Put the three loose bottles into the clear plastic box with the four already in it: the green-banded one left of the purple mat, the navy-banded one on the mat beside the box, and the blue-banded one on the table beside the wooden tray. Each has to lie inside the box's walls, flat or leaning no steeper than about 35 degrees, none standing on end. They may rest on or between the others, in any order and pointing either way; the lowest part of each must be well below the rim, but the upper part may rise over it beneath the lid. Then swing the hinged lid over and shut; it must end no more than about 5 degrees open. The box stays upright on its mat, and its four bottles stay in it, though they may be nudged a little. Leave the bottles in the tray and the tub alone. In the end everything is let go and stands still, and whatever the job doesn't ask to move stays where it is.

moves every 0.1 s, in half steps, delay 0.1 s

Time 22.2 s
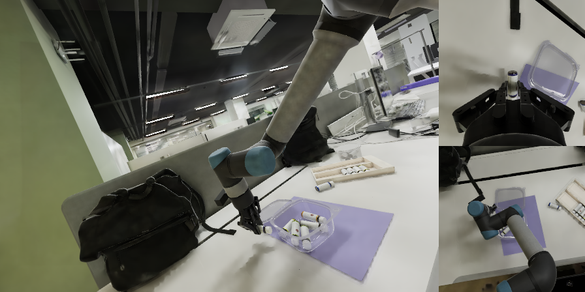C504 R503588380511598514561482577022

R498466502
R498466502
R498466502
R498466502
R500476502
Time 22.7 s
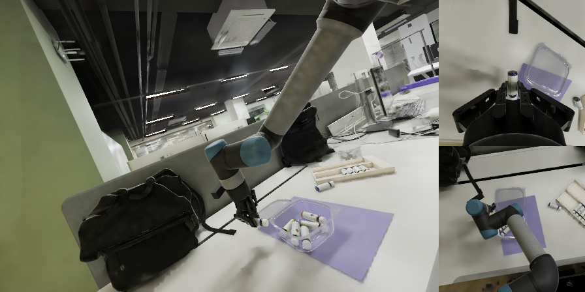C504 R503582380511598514561482577022

R498488502
hold
hold
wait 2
R523500503498502500490
R576500508493508505490
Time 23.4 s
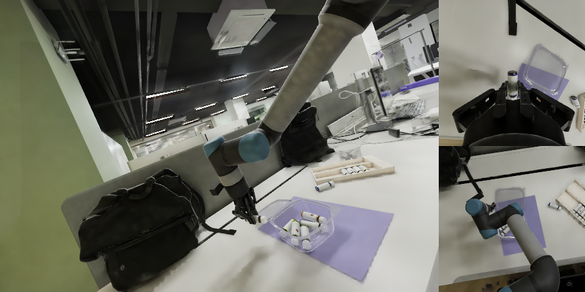C504 R503579380511598514561482577022

R646500509487514510490
R693500499484518514490
R703502480484518514490
R675506465486516516490
R617506469491512511490
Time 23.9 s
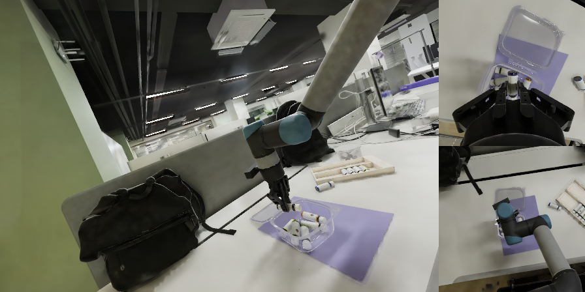C504 R537580379504600503570495571022

R552504483497506506490
R512500496
hold
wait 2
R502512500
R502522500
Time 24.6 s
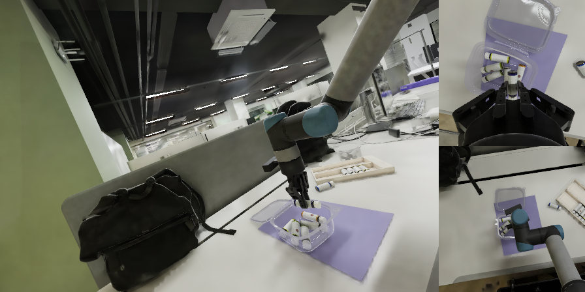C504 R547580376500600500573500568022

R502530500
R500530498
R502532498
R502534498
R502532498
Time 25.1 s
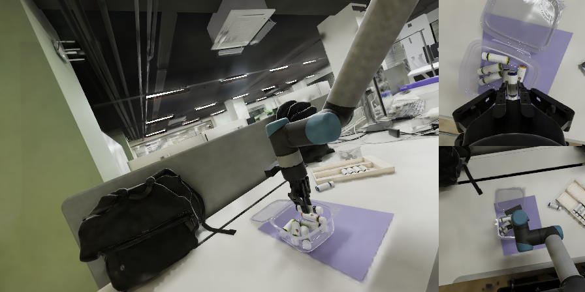C504 R547586376500600500573500568022

R500530498
R502524498
R502522498
R501514496498500500514
R499510496498500500510
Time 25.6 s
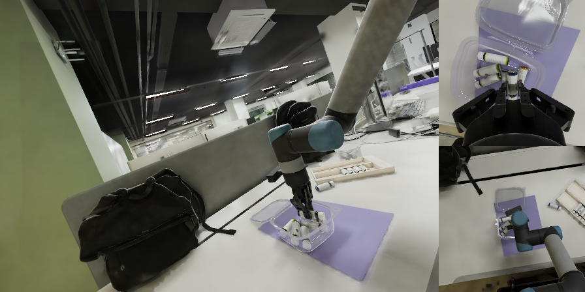C504 R547591377500600500573500568022

R502506498500500498510
R502506498500500498506
R502496498
R500484498
R500474500
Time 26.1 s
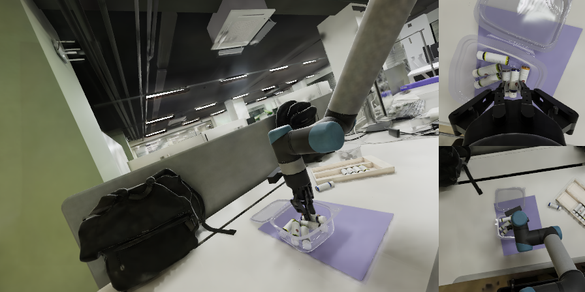C504 R547591376500600500573500568032

R500472502
R498472502
R498470502
R498470502500500500509
R498468502500500500509
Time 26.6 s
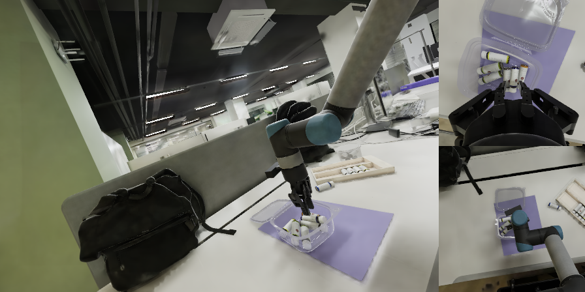C504 R548585376500600499573500568032

R498470502500500500514
R499468504502500500506
R499478504502500500505
R499488504
R498496502
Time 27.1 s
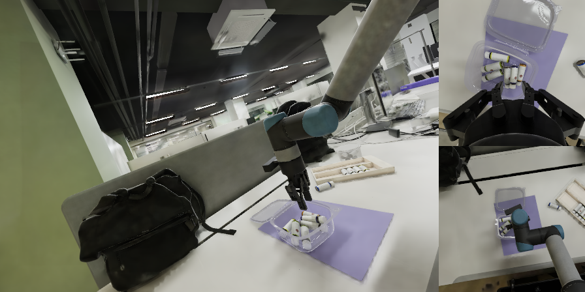C504 R548580376501600499573500568046

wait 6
R502500504
R506500515500494500500
R514502532500488500500
R522504550500480500500
R534506562500476500500
R542508573500470500500
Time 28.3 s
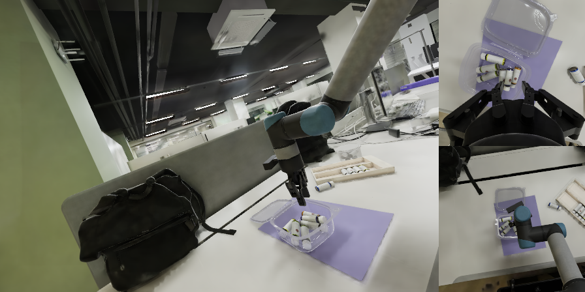C504 R550580382500600500567500574046

R551510582498466500500
R558512589498462500500
R564514593498462500500
R570514592500460500500
R574514587500460500500
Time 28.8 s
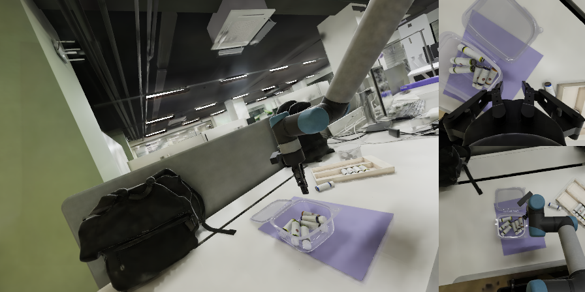C504 R562581401500600500544500590046

R575514583500462500500
R574516577498464500500
R571516569498468500500
R566514560498470500500
R557512549500476500500
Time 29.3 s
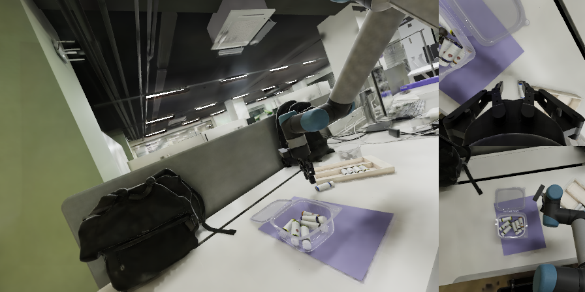C504 R578583419500600500517500599046

R543510535500482500500
R527508521500490500500
R513506510
R506506503
R504506499
